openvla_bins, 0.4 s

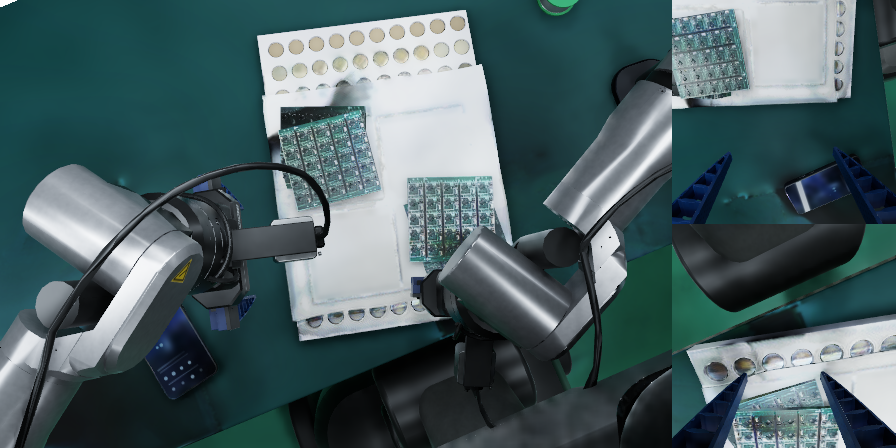R 158 82 842, 0 9 100, -100 1 0, 72. L -110 33 744, 21 5 98, 15 99 -9, 101. Camera 877, -1 -9 -100

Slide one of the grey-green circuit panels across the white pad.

128 126 123 128 128 128 183 129 128 128 128 129 128 255
